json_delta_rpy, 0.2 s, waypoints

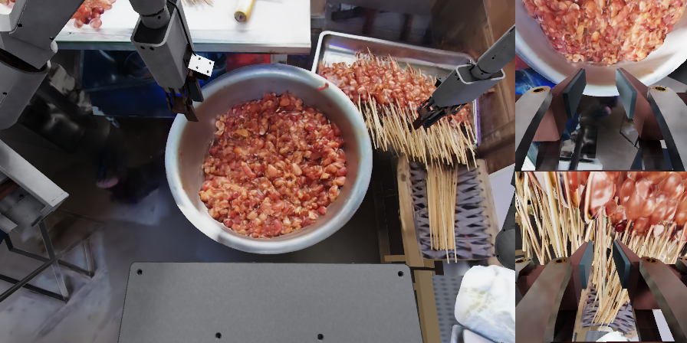R 571 -406 348, 1 0 -100, 17 -99 0, 24. L 504 138 528, 1 0 -100, -99 15 -1, 36. Camera 215 9 953, 35 2 -94, 0 -100 -2

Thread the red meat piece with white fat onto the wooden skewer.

{"right": {"position": {"x": -9.4, "y": -1.4, "z": 36.3}, "rotation": {"roll": -0.2, "pitch": -0.5, "yaw": 0.1}, "grip": 0.31}, "left": {"position": {"x": 0.6, "y": 2.9, "z": -0.8}, "rotation": {"roll": 0.2, "pitch": -0.1, "yaw": -0.2}}}
